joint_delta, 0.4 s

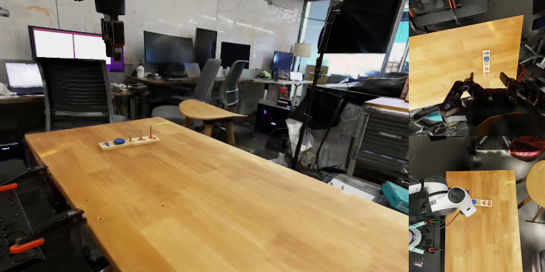R joints 5 -17 18 -138 11 127 25, 430 205 307, 7 10 -99, 16 98 11, 77. Camera 126 -507 334, 66 68 -32, 73 -68 8

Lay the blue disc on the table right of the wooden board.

R499600534528453562552495
